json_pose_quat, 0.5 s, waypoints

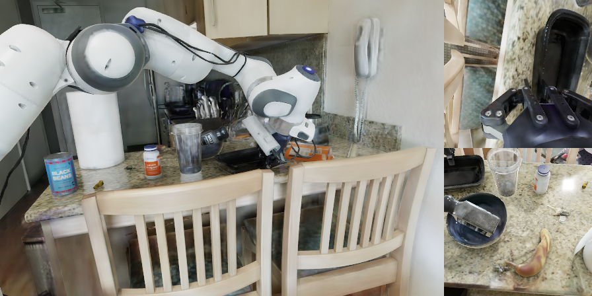R 694 -316 24, 34 44 -83, 53 64 55, 27. Camera -178 -560 325, 88 39 -26, 39 -92 -5
{"arm": {"position": [0.694, -0.316, 0.024], "rotation": [0.089, 0.322, 0.902, 0.274], "gripper": 0.027}}

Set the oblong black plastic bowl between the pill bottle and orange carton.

{"arm": {"position": [0.676, -0.336, 0.094], "rotation": [0.086, 0.320, 0.902, 0.276]}}
